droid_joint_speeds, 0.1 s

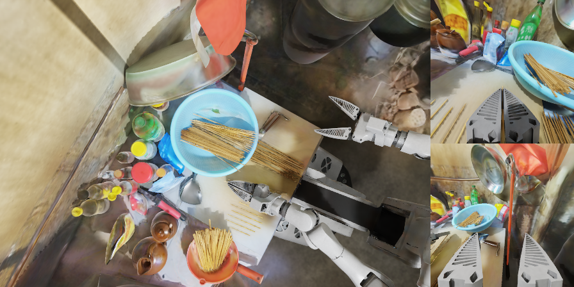R joints -144 4 10 -166 5 -25 6, 351 -266 221, 92 -1 -39, 0 -100 2, 119. L joints 89 3 19 -117 -27 30 32, 547 100 36, 85 -2 -53, 14 -96 26, 2. Camera 640 61 1379, 3 -6 -100, -92 -40 0

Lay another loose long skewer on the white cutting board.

[0.00, 0.00, 0.00, 0.00, 0.00, 0.00, 0.00, 0.01, -0.01, 0.00, 0.01, 0.10, 0.02, -0.08, -0.03, 1.00]
